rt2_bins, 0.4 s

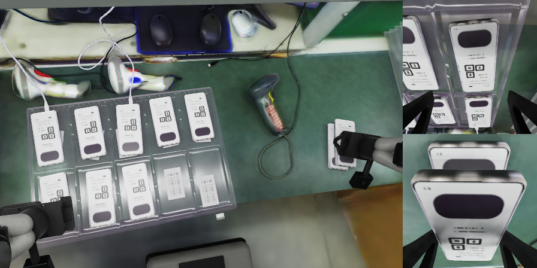R 502 -389 49, 34 -10 -94, 26 97 -1, 62. L 433 394 91, 27 0 -96, -2 100 0, 79. Camera 400 165 772, 23 -18 -96, -15 -98 15

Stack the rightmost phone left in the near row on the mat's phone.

0 128 128 115 128 128 128 180 128 128 128 128 128 128 32
